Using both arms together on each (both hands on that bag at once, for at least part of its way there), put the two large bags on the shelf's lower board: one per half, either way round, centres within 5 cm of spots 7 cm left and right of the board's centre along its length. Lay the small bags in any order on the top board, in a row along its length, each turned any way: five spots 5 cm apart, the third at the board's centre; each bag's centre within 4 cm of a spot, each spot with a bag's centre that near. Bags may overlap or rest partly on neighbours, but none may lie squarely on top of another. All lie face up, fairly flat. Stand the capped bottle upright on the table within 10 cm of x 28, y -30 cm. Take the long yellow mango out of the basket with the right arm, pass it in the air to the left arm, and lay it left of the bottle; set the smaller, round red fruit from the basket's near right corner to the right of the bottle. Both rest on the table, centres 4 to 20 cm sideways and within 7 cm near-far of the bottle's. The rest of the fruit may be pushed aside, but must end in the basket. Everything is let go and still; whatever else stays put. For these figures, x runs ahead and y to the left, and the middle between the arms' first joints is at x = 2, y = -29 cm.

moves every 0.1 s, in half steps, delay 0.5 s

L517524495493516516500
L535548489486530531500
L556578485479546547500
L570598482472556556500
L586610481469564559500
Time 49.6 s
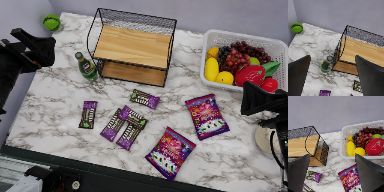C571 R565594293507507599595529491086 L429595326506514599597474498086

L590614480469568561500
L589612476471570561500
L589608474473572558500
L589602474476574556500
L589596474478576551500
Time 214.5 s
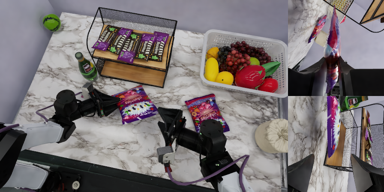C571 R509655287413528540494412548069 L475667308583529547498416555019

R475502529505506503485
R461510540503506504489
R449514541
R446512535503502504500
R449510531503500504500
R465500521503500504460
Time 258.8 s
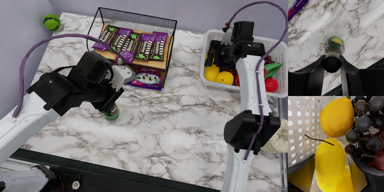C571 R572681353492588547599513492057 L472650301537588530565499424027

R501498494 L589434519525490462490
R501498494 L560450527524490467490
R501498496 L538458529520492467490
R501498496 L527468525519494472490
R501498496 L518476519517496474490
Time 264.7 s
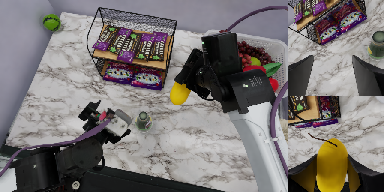C571 R526630311487581557586537466050 L474631290538534586577540451074

R394542541496518521490
R403536546502514518490
R411534544504510518490
R435514541509508515490
R455494540511506514490
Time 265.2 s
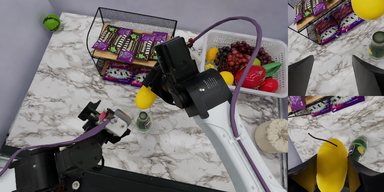C571 R502632308481584551578544456050 L474630290538533586577540451074

R469482537513504512490
R472480536512504510490
R474482534512502510490
R474486532512502508490
R479494527509502506490
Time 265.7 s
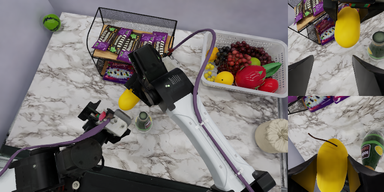C571 R490642309480587545574543448050 L474630290538533586577540451074

R483494520507502505490
R490494510505500503490
R495492505
R498494500
hold
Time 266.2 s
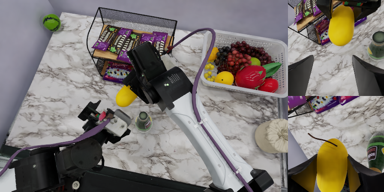C571 R488641312478585548572547449050 L474630290538533586577540451074

hold
R502502498
R504502497
R504502497
R502502498
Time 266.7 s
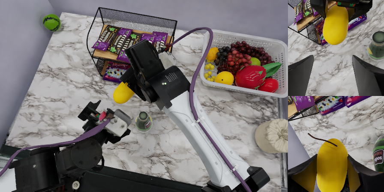C571 R486640314477583550570550450050 L474630290538533586577540451074

R504502497
R502502498
R502502498
L520504518498508498500
L538508537497516496500
L541514555497514496500
L540514566499510496500
L538510560501506494500
L540504555502506491500
L533502555505502493500
L529502553505500493500
L521490543505498493500
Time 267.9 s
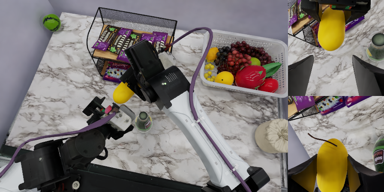C571 R486640314477583550570550450050 L476634294540537584574540446074

L516480529506500491500
L514470522508500488460
L512466520508500488460
L512468518508500488462
R495496503 L515470513506500489481
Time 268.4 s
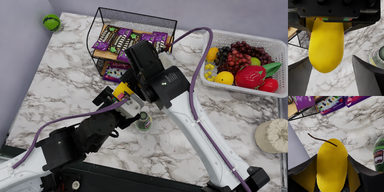C571 R486640314477583550570550450050 L480641302541541582572541444074

R495496503 L518470511506502489482
R495496503 L518470511506502489482
R495496503 L518470509506502489490
R496498501 L518472507506502489490
R496498499 L517472505504502489490
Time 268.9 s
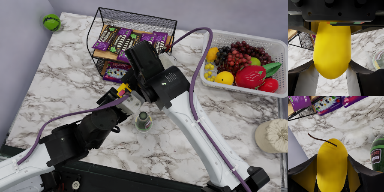C571 R487641313479584549571548449050 L480641305539540583573542445044

R495500497 L515474505504502487490
R497502495 L513476504504500487490
R496502493 L513478502504502489490
R496502491 L510480500502502489490
R496504491 L510482500502502491490
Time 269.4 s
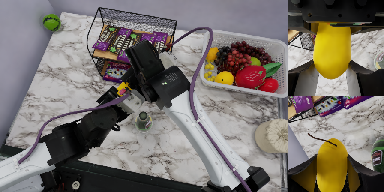C571 R487640314479583551571549449050 L480641306538540583572543446044

R496506491 L508486498502502491490
R494506489 L506488499501500494490
R494508489 L506490499501500494490
R494508489 L504490499
R494508489 L504492499
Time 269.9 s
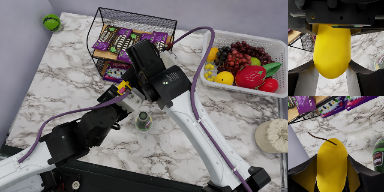C571 R487639315478583552570550449050 L480640306539539584573542446044

R494508489 L504492499
R496508491 L502492500
R496506491 L502492500
R496506491 L502492500
R496506491 L502492500
R496506491 L502492500
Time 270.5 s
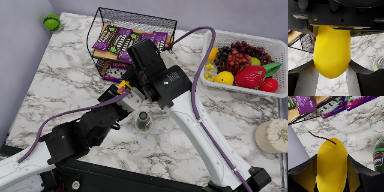C571 R487639315478582552570551449050 L481639306540538584574541446044

R494506491 L502494500
R494506491 L502492500
R496506491 L500494500
R496506491 L500494500
R496506491 L500494500
R494508491
R496508491
R496508493
R496508493 L500498500502500500517
R496508493 L500498500502500500517
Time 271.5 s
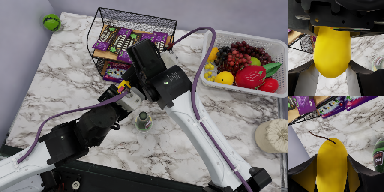C571 R487639315478582552569551449049 L481639306540538583574539446044

R496508493 L500500500500500502514
R507502507 L481532498495496515500
R515500513504506497490 L474554503492494520500
R515498515504508497490 L474560501490494522500
R515498515504508497490 L473560499488494523500
R515498515504506497490 L479552498492496520500
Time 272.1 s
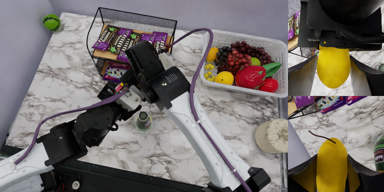C571 R485640313475583549571550450049 L484633306545531584576536446060

R513498516504506497490 L485544497495500517500
R513498514504506497490 L489540494497500517500
R513496514504506497490 L489538494497502515500
R511498514504506497490 L487538496497500515500
R508496511 L485540497497500517500
R504496507 L485540495495500517465
R501494506 L483540495495500517465
R501494504 L483542495496500519469
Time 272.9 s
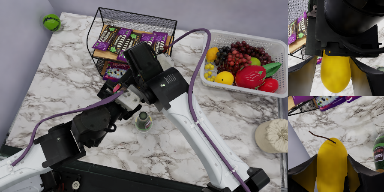C571 R484640312475584548571550451049 L485630306546528584577535446060

R502496498 L479540498496498519483
R501488496 L479538498496498519495
R501484496 L479534498495496515500
R501482496 L480532500495496515500
R501482496 L480532500494494513500
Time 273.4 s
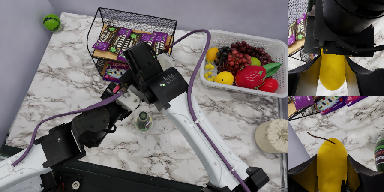C571 R485641314478584550570550449049 L486630306548526584577534446036

R501482496 L480530500494494513500
R501482496 L482528500494494511500
R499482496 L482524502494494511500
R499484496 L482524502494494511500
R500486498 L482524502494494511500
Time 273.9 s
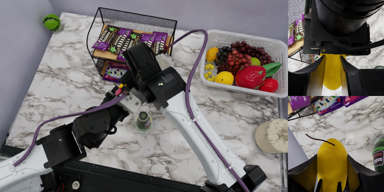C571 R485642314478584549571548449049 L486631306549527583575536444026

R500488498 L484524503494494511500
R500488498 L484524503496494511500
R500488498 L484524503496494511500
R500488498 L484524503496494511500
R500488498 L484524503496494509500
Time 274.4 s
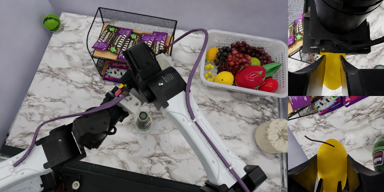C571 R485642313478584549572548449049 L486631305549527583575536444026

R500490498 L484524503496494509500
R500490498 L484524503496494509500
R500490498 L484524503494494509500
R500490498 L484524503494494509500
R500490498 L484524503494494509500
R500490500 L484524503496494509500
R502492500 L484524503496494509500
R500492500 L484524503494494509500
R500494500 L484524503494494509500
R500494500 L484526503494494509500
R500496500 L484526503494494509500
R500496500 L484526503494494509500
L484526503494494509500
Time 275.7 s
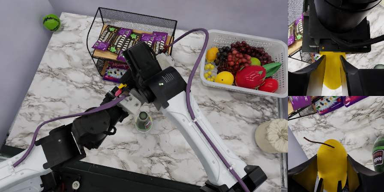C571 R485642313478584550572548449049 L486631305549527583574537444026

L485528505494494511500
L485528505494494511500
L485528505494494511540
L485528505494494511540
L486528503494494509533
R498514511 L503506504498498498506
R495552517495502493490 L523470504503502483500
R495574517490502490490 L529456502506504478500
R495574517490502490490 L529456502506504478500
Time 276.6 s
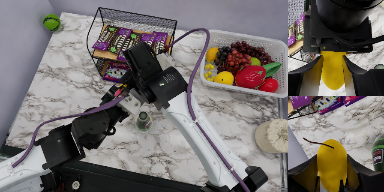C571 R485640312477584549571549450049 L485633305547529583574538445051

R495568515490502492490 L529456502506504478500
R498550511493502493490 L525458503506504480500
R502524508 L519468502505504485500
R503500504 L508488500499502494500
R502490502 L498506498494498501500
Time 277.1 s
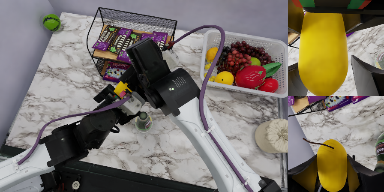C571 R486633311474581553569554452049 L480640305540538583571544446070

R502492500 L496510499493498504500
R502492498 L491518498491496508500
R502492498 L491524498492498510500
R502494498 L489528498492498512500
R501494496 L489528496492498512500
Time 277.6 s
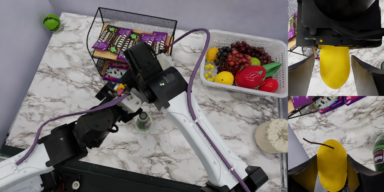C571 R485641313477584549571549450049 L483635306544532584574539446070

R502494498 L489526498494498511500
R502494498 L489522498494498511500
R502494498 L494514499497500507500
R502494498 L496506499
R500494498
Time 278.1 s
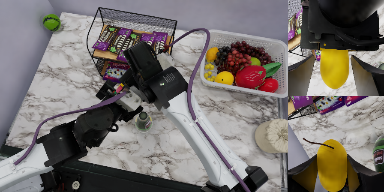C571 R485641313477584550571549450049 L484634306544532584576537446070

R500494498
R500494498
R502494498
R500494498
R500494498
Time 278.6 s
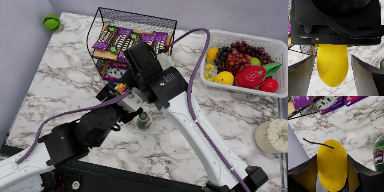C571 R485641313477584550571549450049 L483637306542537583574539445070

R500494498 L495506503500500500492
R500494498 L493512504500500500492
R500494498 L493512504500500500494
R500496498 L496512499
R500496498 L499510496502502500477
L499508496502502500477
L500506498502500500483
L496506499502498502490
L496506499502498502490
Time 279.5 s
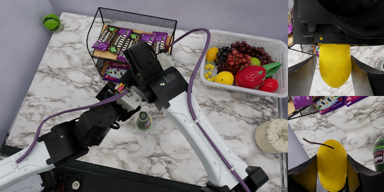C571 R485641313477584550571549450049 L482638307541537583575539446062

L495506497502498502490
L494504499
L492504500
L492504502
L492504500
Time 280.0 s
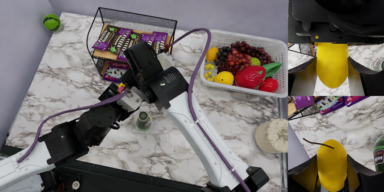C571 R485640314477583550571550450049 L483638306543536583574538445050

L492504500
L492504502
L492504502
L494504501
L494504501
L494504501
L496506501
L498504498
L498506498
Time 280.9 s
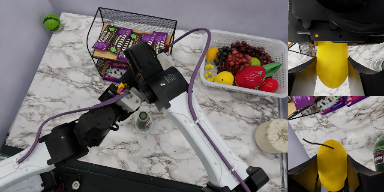C571 R485640313477583550571550450048 L482638306543535583574538445049

L498504498
L498504500
L498506500
L498506500
L498504500
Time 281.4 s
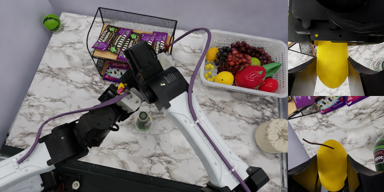C571 R485640313476583550571550450048 L482638306543535583575538446049

L498504500
L498504500
L498504500
L498504500
L498504500
L498504500
R502500500500500500521 L498504500
R502500500500500500521 L498504500
R502500500500500500518
R499500504 L515488501500506492490
R496498509 L527480501504508487490
R496496509 L527480501504508487490
R496498509 L527480501504508487490
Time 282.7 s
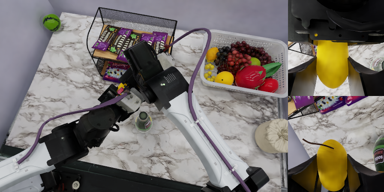C571 R485640313477584549571549450058 L481639306541537584574540446049

R520484488499500496500 L525480501504506487490
R545470469492502489500 L519482502504506489490
R567434489500510488500 L513486502503504493490
R585404518510518490500 L508490500
R626436530511530482500 L491506494500486482490
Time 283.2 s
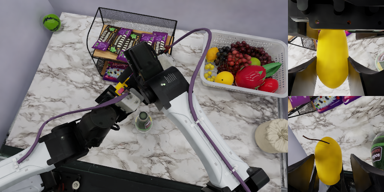C571 R486641312478585548571548449068 L479641306538540583573542447049

R664496525500538471500 L479518488499474465490
R688552512486544462500 L459554469496464458490
R693566509484546460500 L446572454495460454490
R690562513486546462500 L442576444494458450490
R686556512489544464500 L442574444495456446490
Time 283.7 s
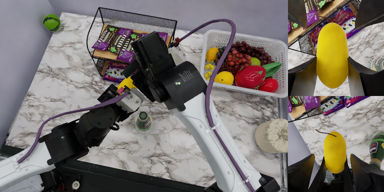C571 R493627313479581554568552448068 L482639306542537583574539445049

R686550514491544463500 L443574448495458446490
R685546516493544463500 L445576448496460448490
R685542520495544462500 L456568454497466454490
R685542520495546464500 L469560459498472458490
R685544518493546465500 L477558474500478469490
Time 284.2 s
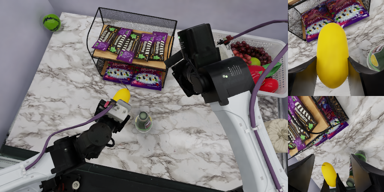C571 R526629318508583555557541429068 L474655299534534588587524457049

R685550518491546463500 L476568484499482484490
R685560518487546464500 L478558494500486492490
R684572521483546465500 L485538499503490493490
R684574521481546467500 L490526500503492495490
R682562521485546466500 L485526499502492500490
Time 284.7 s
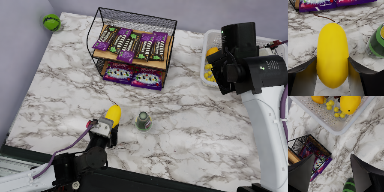C571 R561633321537580547539532414068 L466672288527532591595502470049

R667548520487542468500 L483522497500494502490
R652542515488538470500 L481514498500494502490
R630540517489532476500 L483504497502494500518
R615542516490528480500 L485504497502494502518
R577540507489520486500 L483506497500494502515
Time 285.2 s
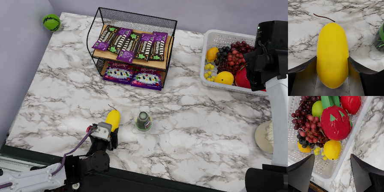C571 R595640324562573529516525404068 L464683287525533591597500474049

R544540495486514491500 L481508498501494504500
R518538488483508495500 L483510495499494506500
R510532490485504495500 L485508497499496506500
R509534492485504497500 L489508498
R506540491483504497500 L492506500
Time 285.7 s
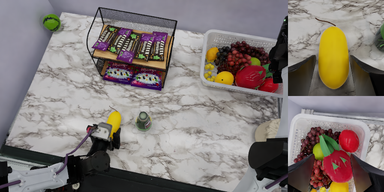C571 R621643330576563516499526403068 L464684287525532591597499474066

R504540491484504499500 L494504499
R503532493488502500500 L496502499
R501512496
R500492498
R500486500 L502496502
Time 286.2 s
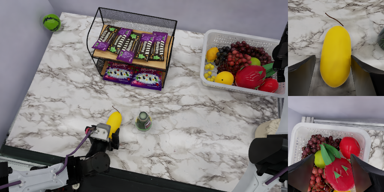C571 R625643329578561513496525403068 L463684287522532592597499477066

R500488500 L504496501
R500488500 L504496501
R498488500 L504496501
R498488500 L504496501
R498488500 L504496501
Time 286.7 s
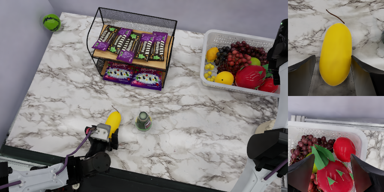C571 R625649328578562507495518402068 L462685286521533592597502477066

R500488500 L504498501
R500488500 L502498502
R491502508496478513500 L478498482495502515500
R485518515491458526500 L454500462489504535500
R487534507483442540500 L462472451480518533500
R496552493479436547500 L476450450475528529500
R509562486477438547500 L473442469466532523500
R514566489479440547500 L463452479458538527500
R515554505487450537500 L445470491452540534500
R514550522493458528500 L439480492450544536500
R502560518490470522500 L445476491451544532500
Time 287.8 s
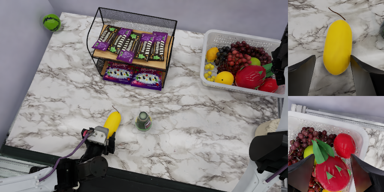C571 R624649329570570516508514401068 L459680282524537590596505473066

R488562511487478519500 L452468493452544526500
R485556505489484516500 L458460504461534518500
R486548503491488514500 L467454517470524512500
R491542506494490511500 L487474505477522509500
R493540507496492509500 L502494491483520505500
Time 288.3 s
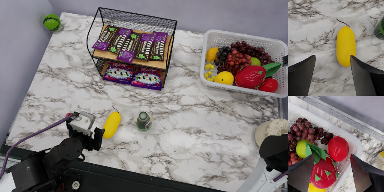C571 R631651327552581527529513405068 L452664285532553578592501462066

R495540505496494509500 L511504484488520502500
R499536504495496507500 L512498487494514499500
R503526504 L511494494496512499500
R505516503 L511492496498510498500
R505498503 L510492498500508498500
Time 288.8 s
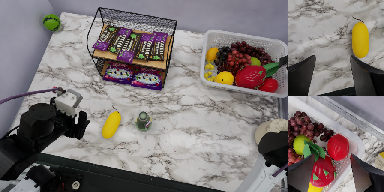C571 R630653328546584528534512407068 L442656290531568566590501457066

R503486504 L506494501
R502488502 L502498502
R500488502
R500488500
R500490500
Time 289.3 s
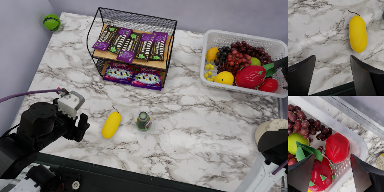C571 R629660328542587526536510407068 L443656288534571562587500451066

R500490500
R500490500
R500490498
R500490498
R500490498
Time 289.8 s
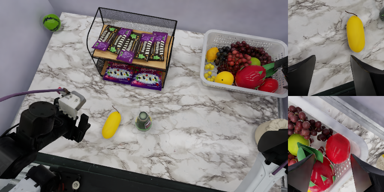C571 R629659328542587526536511407068 L443656288536571561586500449066

R505502503494498491500
R508514509489494484500
R506530509486494482500
R502558502481494487500
R492580502478494494500
R488562502485494497500
R494534509497494495500
R496528509499496494500
R493522504499496496500
R498514498497498495500
R495512497
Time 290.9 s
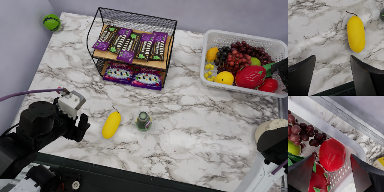C571 R631666327546586520537502407068 L443656288536571561586500449066

R495510497495498497500
R495510495493498497467
R495510495493498497467
R495508495494498499477
R495508493494498499482
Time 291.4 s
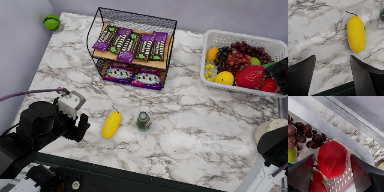C571 R630671327546586520539501408068 L443656288536571561586500449066

R495508493494498499482
R495508493494498499482
R495506495
R496506493
R496506493
